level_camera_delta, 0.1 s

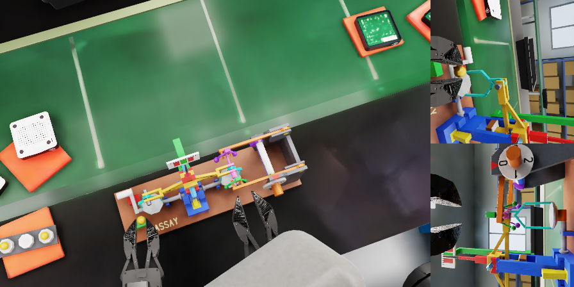R 65 938 165, -33 -14 94, -94 0 -33, 27. L -171 1059 127, -11 29 95, 99 7 10, 19. Camera 1142, 0 96 29, 100 0 0

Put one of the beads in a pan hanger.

R500500500500500500501 L528499496503496493487
